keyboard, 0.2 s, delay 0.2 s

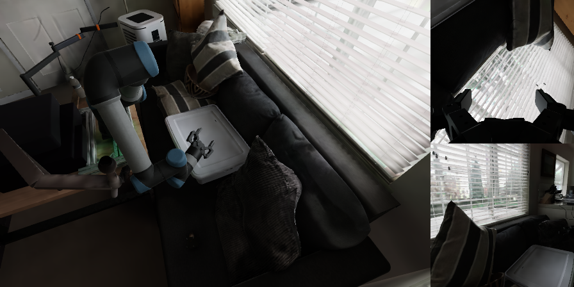R -51 788 720, 46 -4 89, -64 -70 30, 85. Camera 1180, -1 76 65, 100 1 0

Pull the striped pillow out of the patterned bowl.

> a4 r10 w18 k3 e2 l4
